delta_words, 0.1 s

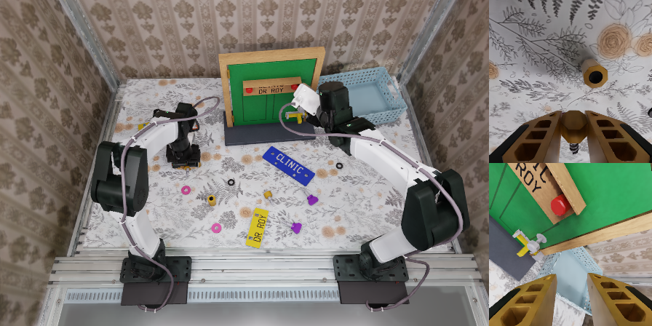R 199 717 617, -3 48 88, 50 -75 43, 30. L -212 890 498, -2 100 3, 100 2 5, 23. Camera 950, -3 87 49, 100 3 0

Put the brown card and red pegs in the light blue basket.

R left 37 up 17 away 19 tipaway 11 ccw 4 tipright 9 close 1 L left 27 up 12 near 17 tipaway 3 ccw 6 tipright 1 close 23
